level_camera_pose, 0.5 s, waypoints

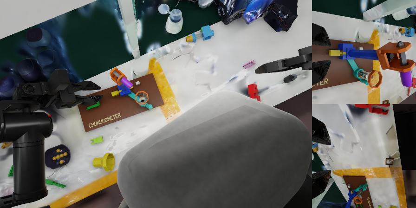R 333 611 230, -57 82 4, -81 -54 -24, 51. L -216 759 200, 66 71 24, 35 -1 -94, 27. Camera 873, 0 98 20, 100 0 0
R583653308443582504419446476051 L446690300566571524535499406027

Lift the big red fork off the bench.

R616691309436577499423436497051 L446690300566571524535499406028
